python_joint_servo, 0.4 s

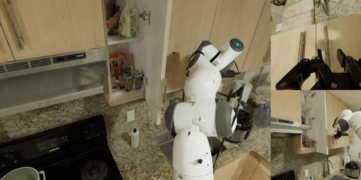R joints -17 28 -41 -75 51 132 -47, 606 -575 757, 65 -28 -71, 39 92 -1, 37. Camera -134 267 1282, 75 -36 -55, -44 -90 0
arm.servo_j([-0.300, 0.497, -0.715, -1.310, 0.890, 2.309, -0.820])
arm.gripper.move(0.037)

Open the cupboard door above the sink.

arm.servo_j([-0.433, 0.715, -0.645, -1.011, 0.957, 2.233, -0.785])
